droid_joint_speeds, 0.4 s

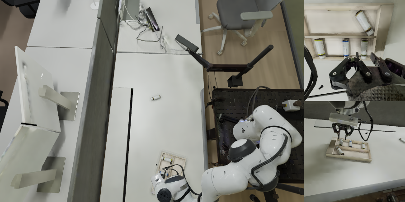R joints 41 50 -12 -93 15 143 37, 593 340 58, 1 0 -100, 27 96 0, 44. Camera 649 151 1325, 0 -30 -95, -100 -1 0

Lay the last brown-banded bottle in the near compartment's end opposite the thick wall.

[-0.39, -0.27, 0.00, -0.48, 0.02, 0.21, -0.68, 0.51]
